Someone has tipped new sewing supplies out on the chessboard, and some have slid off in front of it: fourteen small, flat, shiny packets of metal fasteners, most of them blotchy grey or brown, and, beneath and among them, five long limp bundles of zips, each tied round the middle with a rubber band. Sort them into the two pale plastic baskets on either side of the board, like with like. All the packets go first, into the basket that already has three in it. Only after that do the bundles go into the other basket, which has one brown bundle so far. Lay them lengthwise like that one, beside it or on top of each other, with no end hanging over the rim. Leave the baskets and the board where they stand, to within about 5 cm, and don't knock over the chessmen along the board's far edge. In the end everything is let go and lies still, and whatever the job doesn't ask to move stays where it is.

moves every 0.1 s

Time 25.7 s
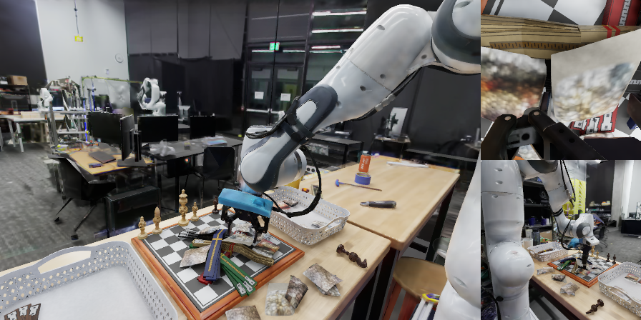C514 R511600409491600503405491529075e588468342

R504502497
R504502497
R504501496
R503500497
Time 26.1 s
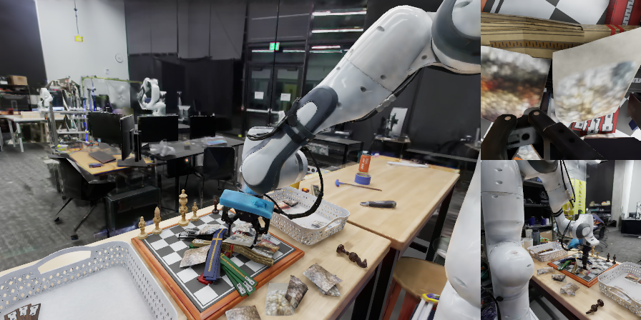C514 R512601409490599503405490528075e588468342

R503499496
R503499496
R503499496
R503499497
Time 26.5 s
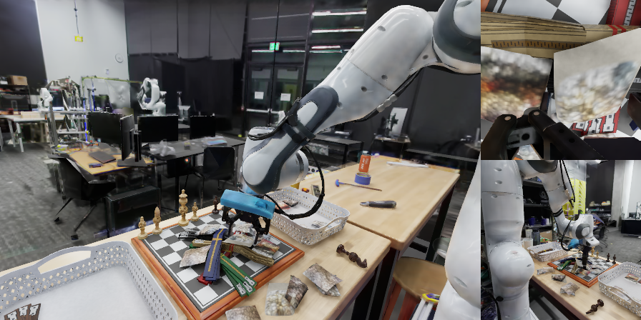C514 R512601409490599503405490528075e588468342

R502499498
hold
hold
hold
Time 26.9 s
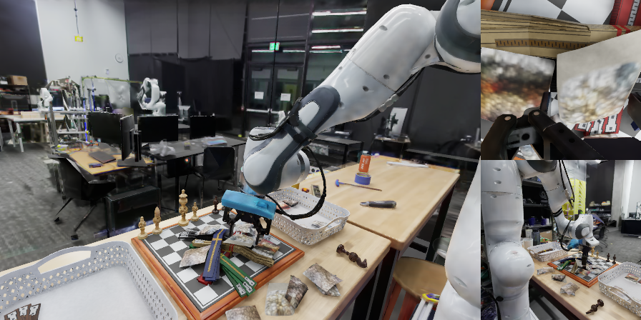C514 R513601408490599503405490528075e588468342

hold
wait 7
R499499500500500499460
R499499500500500499460
R499500500500500499460
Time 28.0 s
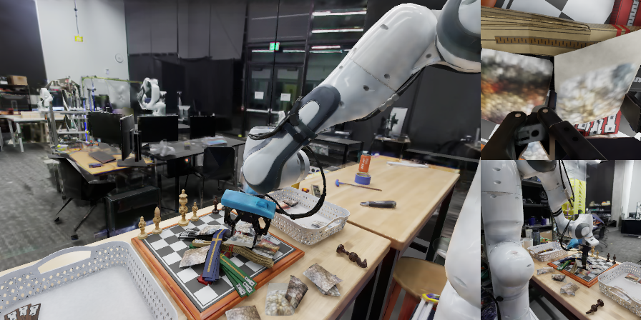C514 R512601408491600503404490528060e589468341

R499500501500500500460
R500502501500500500460
R501502501500500499460
R501502501500500499460
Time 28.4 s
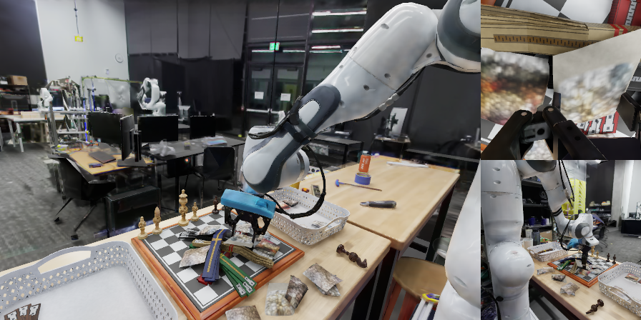C514 R512600408490599503404490527056e589468341

R501502501500500499460
R501502501
R501502501
R500502501
R500502501
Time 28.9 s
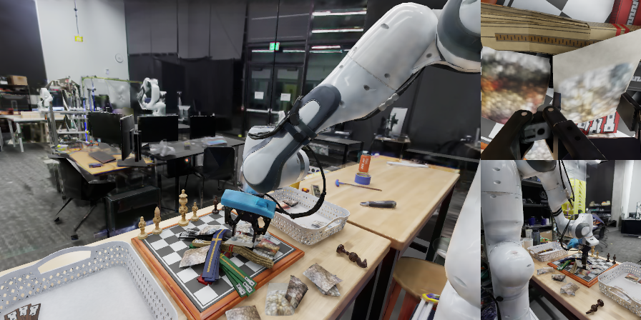C514 R513600408491600503404491527056e589468341

R500502501
R499502501
R499502501
R499502501
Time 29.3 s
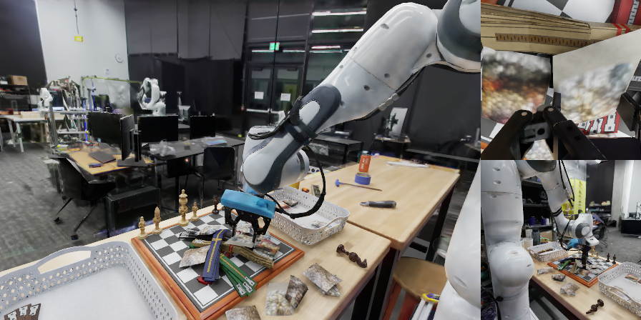C514 R513600408491600503404491527056e589468341

R499502501
R499502501
R499502501
R499502501
R499501501
R499501501
R500487501
R502473500
R510451507500494500490
R518429514501488501490
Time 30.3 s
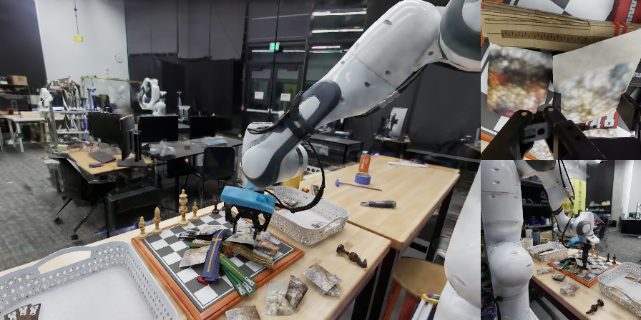C514 R514596409494600501403494525055e590467340

R534428532502478501490
R547436545502470501490
R556457555501464500490
R558476561500460499490
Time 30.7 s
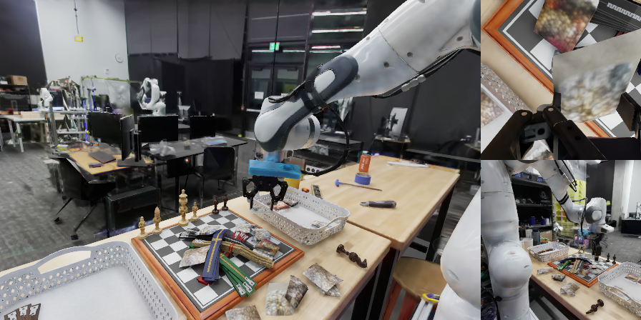C514 R528581423496600501400496497055e596466336

R556488564500459499490
R554493567500458498490
R551503568501460498490
R548511569501462498490
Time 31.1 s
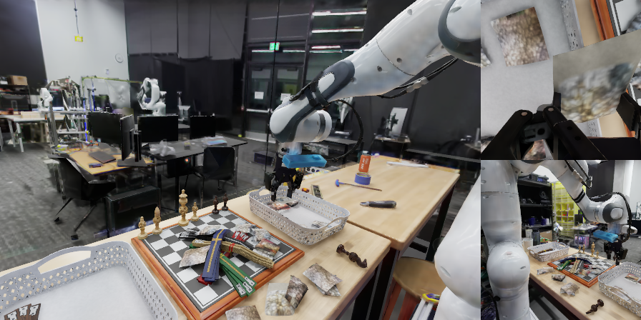C514 R547580442499600500409499459055e596467344

R537530558501471499490
R527546547501480499490
R512552532502488500490
R501552522503492501490
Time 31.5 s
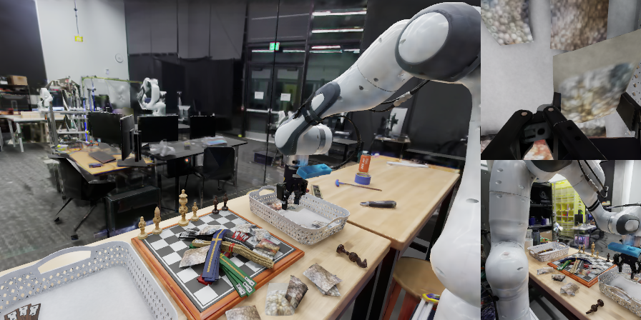C514 R557595453502600497418500443055e592471356

R495538515503495502490
R494525513504496503490
R493508512504497503518
R493497511505497504518
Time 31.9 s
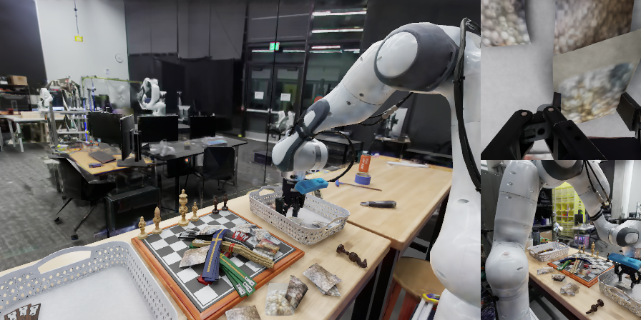C514 R558607454503600496419500442058e589475363

R493490510505498504518
R493488510505498504512
R493489509504498504500
R493489508504498504500
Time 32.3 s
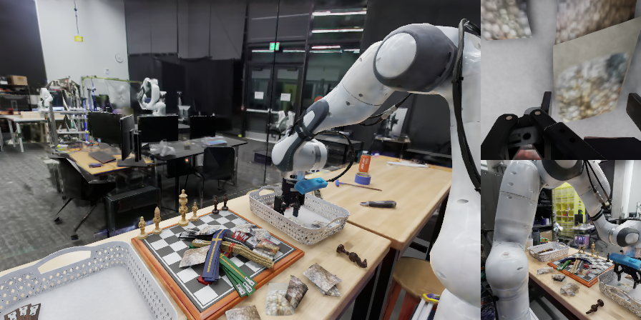C514 R557606455502600498419500441074e589475364

R495490505503499503500
R497492502502499502500
R499494499
R500496498
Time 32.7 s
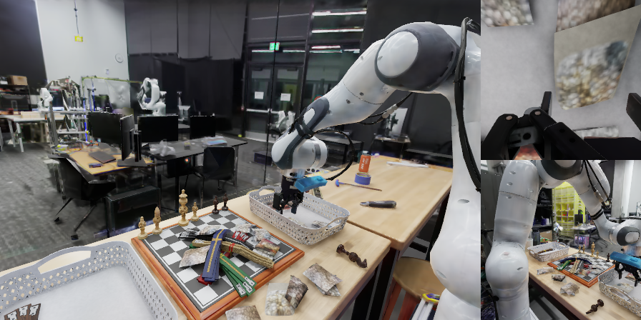C514 R556604457500600500420500440074e589475363

R501499497
R501501496
R501502496
R501502496
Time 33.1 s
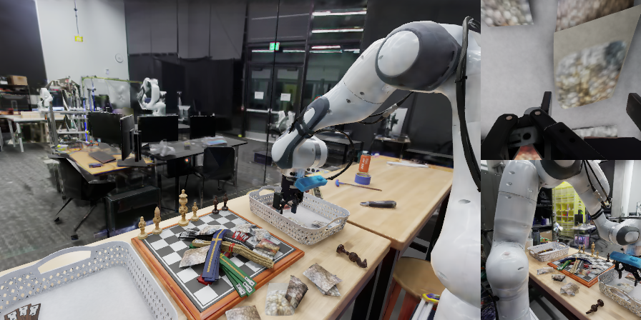C514 R556604457500600500420500440074e589475363

R501501498
hold
hold
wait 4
R500485500
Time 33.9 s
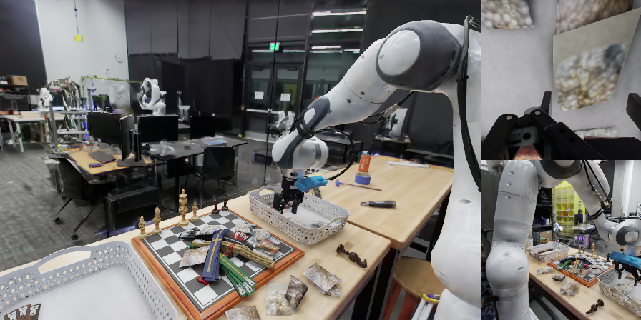C514 R556604456500600500420500440074e590474362

R500471500
R495448489500511500509
R491431476499522499509
R482437455498536499507
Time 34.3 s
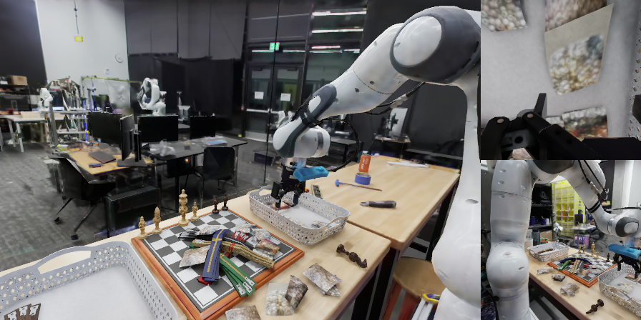C514 R553591454498600501413499451083e592471355

R476450439498544498500
R475473428498548497500
R475489424498550497500
R476498423498551497500
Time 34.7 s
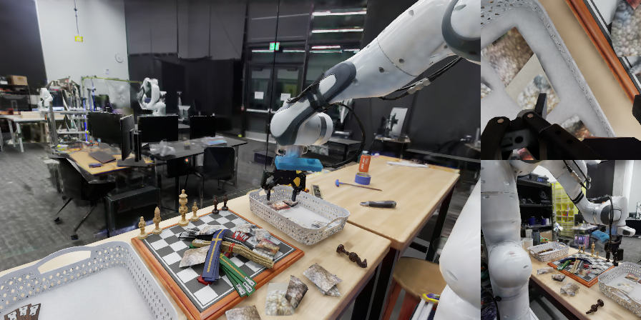C514 R543581435497600500400497496083e597466340

R476500425499552497500
R476502428500548496500
R475502431501545497500
R480505445502533497500
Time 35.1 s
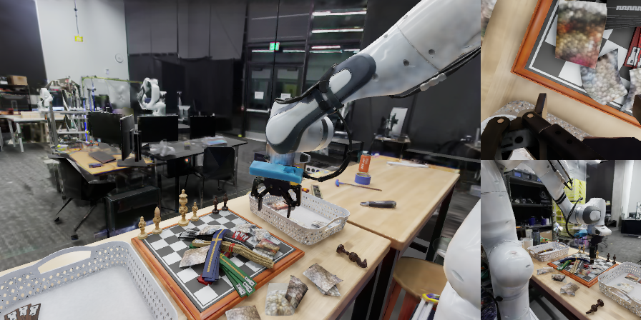C514 R534583412499600498409500542083e601465329

R485508457502523498500
R492506476502514499500
R497503490501508499500
R499500498501505499500
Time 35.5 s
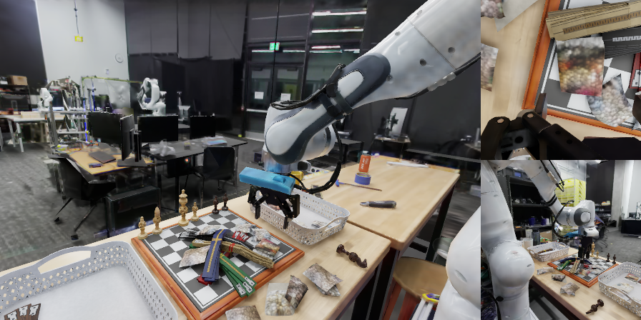C514 R532585404500600499416500554083e602464325

R499499501501504500500
R498499502501503500500
R498499501
R499499501
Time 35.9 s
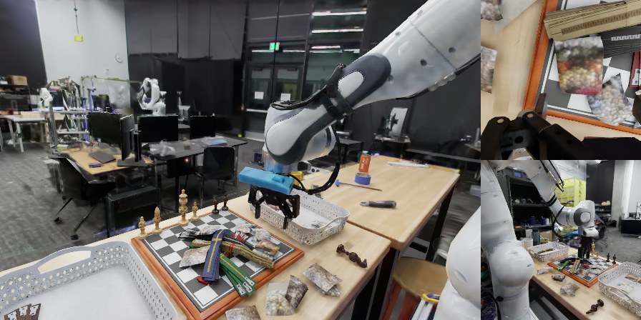C514 R531585404499600500417500556083e602464325

hold
R500499502
R500499502
R500499502
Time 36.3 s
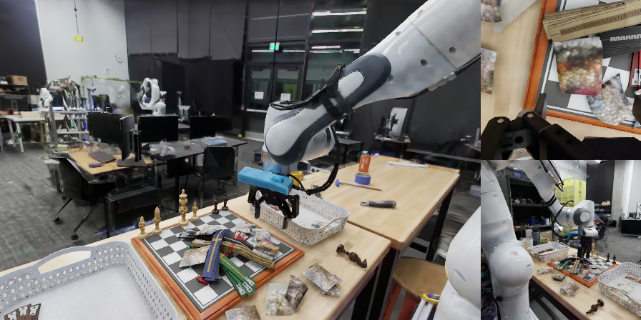C514 R531585404500600500417500556083e602464324

hold
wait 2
R498510497500496499500
R497520493500493499500
R497532492500491499500
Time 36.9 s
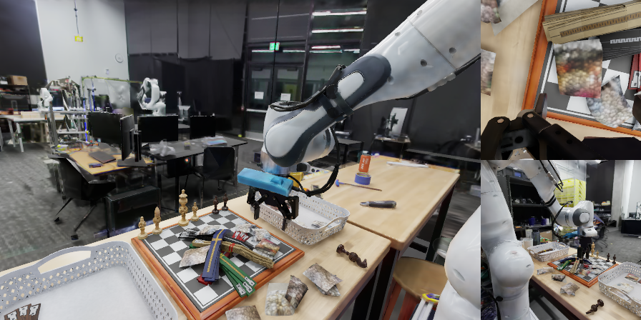C514 R531586403500600501416499555083e602464325

R499541493499490499500
R500543496499492499500
R500541499499494499500
R499536500499496499500
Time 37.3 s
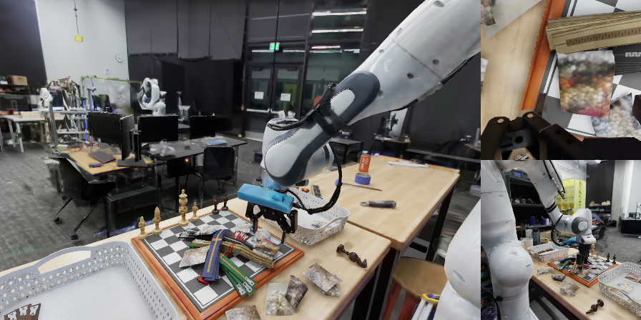C514 R531596401500600501414499551083e598465329

R499531500499496499500
R499525500499497499500
R500520500500497499500
R500514500500497499500
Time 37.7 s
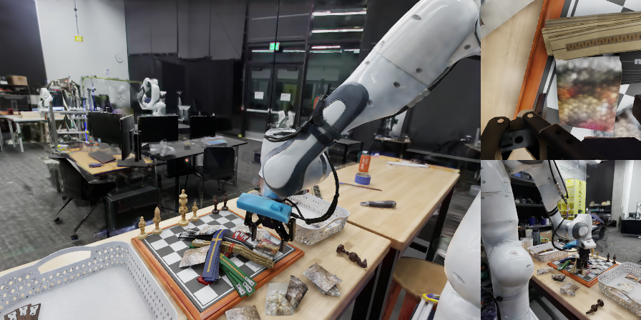C514 R530602402500600500414500550083e595465333

R501510499
R501508499
R501507499
R501507499500498499460
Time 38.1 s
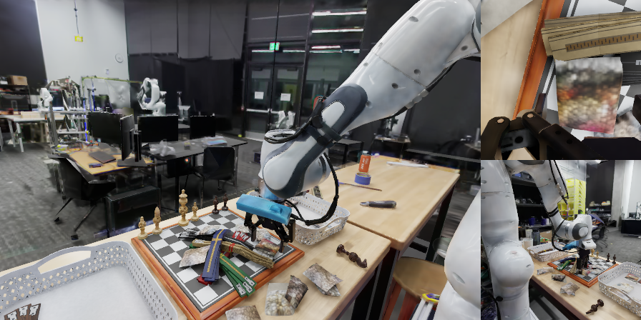C514 R530602402500600500413500550081e595465334

R501507499500498499460
R501507499500498499460
R500505499500498500460
R500503499500499500460
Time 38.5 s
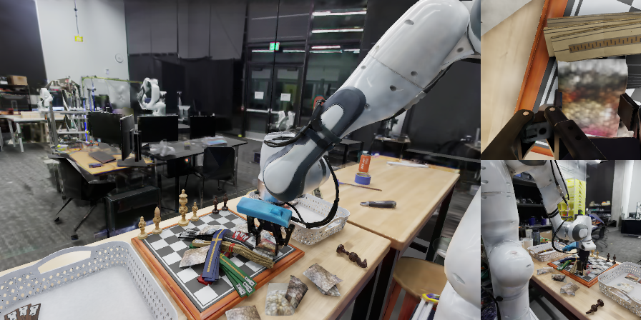C514 R530604402500600500413500549052e594466335

R500501500500499500460
R500500500500500500460
R500500500499500500460
R500500500499500500460
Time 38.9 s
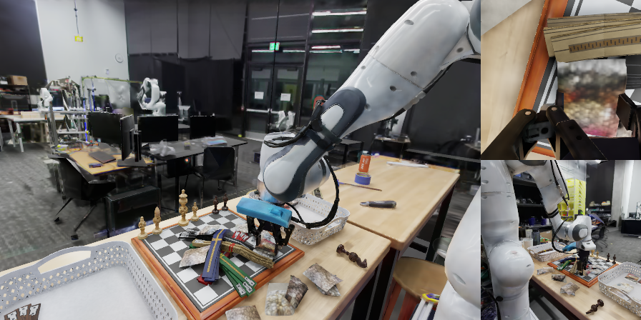C514 R530604402500600501413500548051e594466335

hold
hold
hold
hold
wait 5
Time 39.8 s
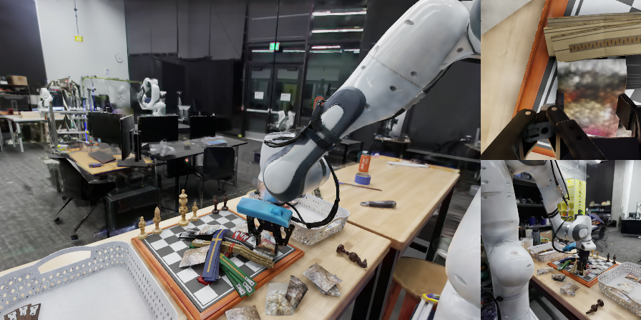C514 R530604402500600500412500548051e594466335

hold
R503498503
R505496507
R505480507
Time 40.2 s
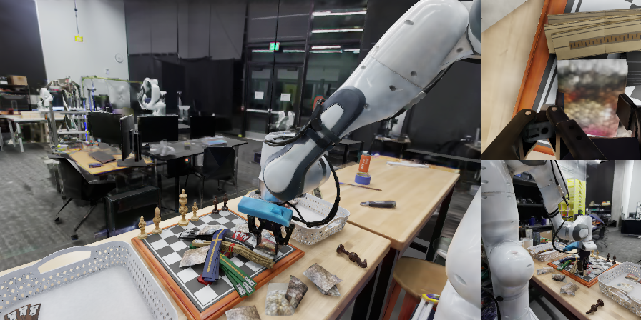C514 R531604402500600500412500548051e595466335

R504464505
R509440516501492500490
R517421526502484501490
R533428547502473501490
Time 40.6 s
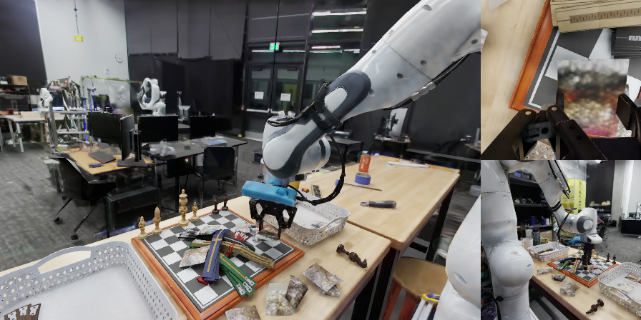C514 R533591408501600499408501539050e598465332

R546444562502466501490
R555468574501459501490
R558485580501454499490
R557495584501451498490
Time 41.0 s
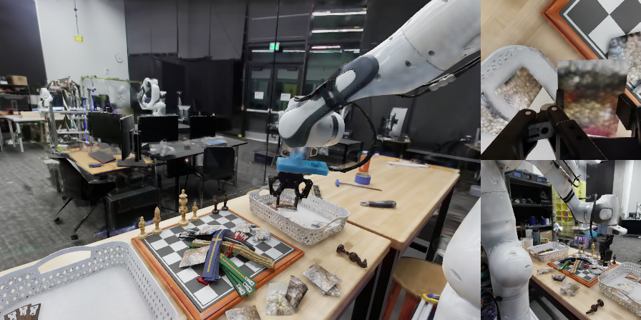C514 R549580429498600500400498498050e602465334

R554499587501451497490
R551504589501453497490
R549507589501456497490
R541526579500467498490
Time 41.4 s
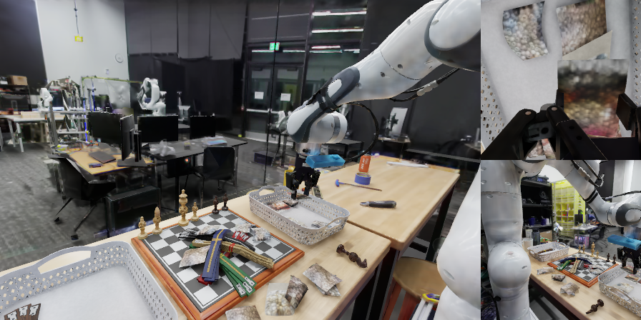C514 R566582454499600501412500453050e597468348

R533545568499477499490
R519557547499487499490
R507561532501493499490
R499550521502497500490
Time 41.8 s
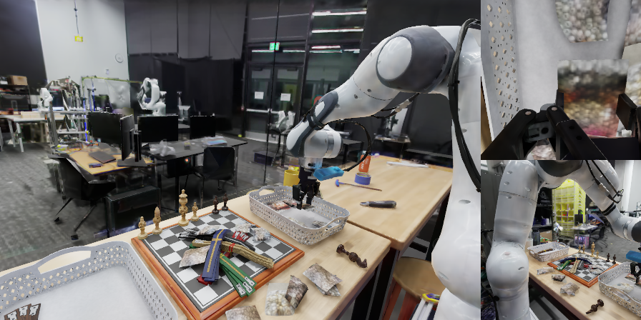C514 R574600466501600497419499441050e592475364

R495535514503499500490
R494515511503500501518
R494500510504500502518
R494493509504500502518
